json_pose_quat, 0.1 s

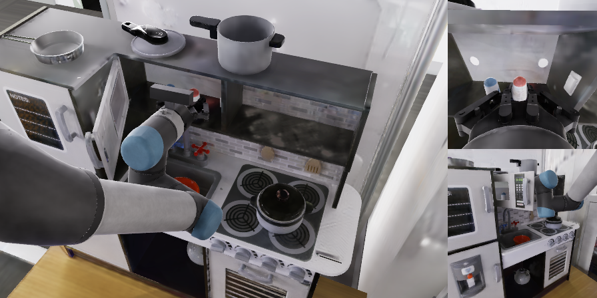R 779 -11 246, 96 4 -28, 5 -100 0, 31. Camera 66 -355 850, 67 25 -70, 35 -94 0
{"arm": {"position": [0.779, -0.011, 0.246], "rotation": [0.015, -0.800, -0.017, -0.599], "gripper": 0.031}}

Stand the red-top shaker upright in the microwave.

{"arm": {"position": [0.780, -0.011, 0.242], "rotation": [0.015, -0.801, -0.017, -0.598], "gripper": 0.000}}
